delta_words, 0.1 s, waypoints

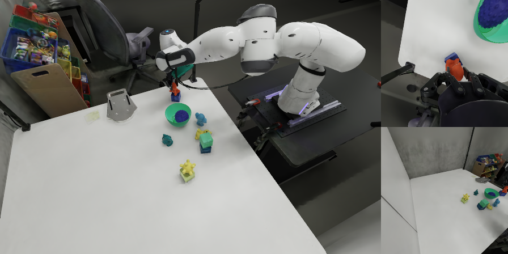R -104 787 882, 2 100 1, -68 2 -73, 46. Camera 894, 0 81 59, 100 0 0

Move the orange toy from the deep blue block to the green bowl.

R left 4 up 3 away 2 ccw 1 tipleft 1 close 45
